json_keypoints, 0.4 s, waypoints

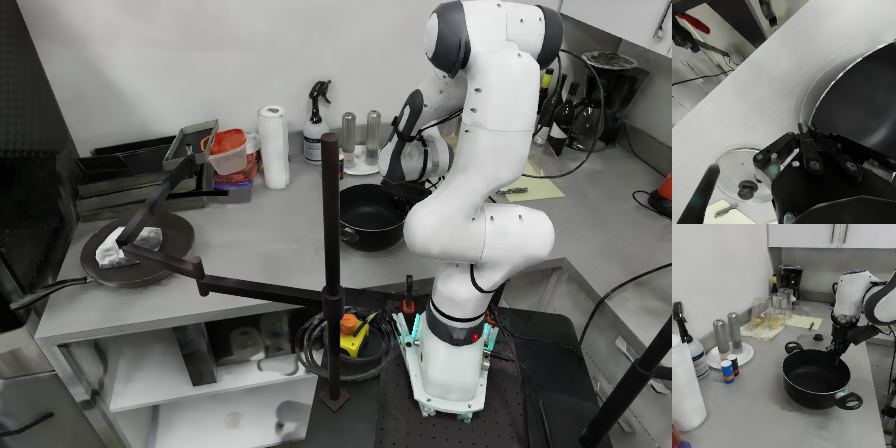R 428 102 83, 0 0 -100, 28 96 0, 4. Camera -639 157 906, 77 12 -62, 15 -99 0
{"arm": {"points": [428.5, 102.6, 203.0, 425.0, 90.8, 83.1, 431.8, 113.7, 83.0]}}

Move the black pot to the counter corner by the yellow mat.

{"arm": {"points": [426.4, 102.1, 248.0, 423.4, 92.1, 128.0, 429.1, 111.3, 128.0]}}
